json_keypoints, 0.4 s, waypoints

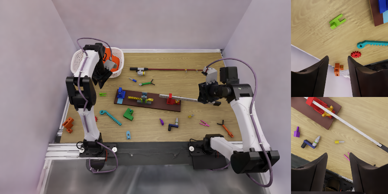R 222 -260 210, 51 30 -81, 41 -91 -8, 43. L 364 318 127, -2 3 -100, -59 -80 -1, 39. Camera -183 49 938, 49 -1 -87, -1 -100 1
{"right": {"points": [160.7, -295.4, 307.1, 208.8, -231.0, 212.6, 234.3, -288.1, 207.5]}, "left": {"points": [367.1, 314.1, 246.6, 347.0, 294.3, 126.3, 381.9, 341.6, 127.1]}}

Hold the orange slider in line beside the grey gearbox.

{"right": {"points": [177.7, -309.9, 308.4, 233.8, -249.1, 216.0, 260.7, -306.6, 216.2]}, "left": {"points": [348.3, 347.6, 232.6, 307.9, 344.2, 115.8, 342.5, 392.8, 117.6]}}
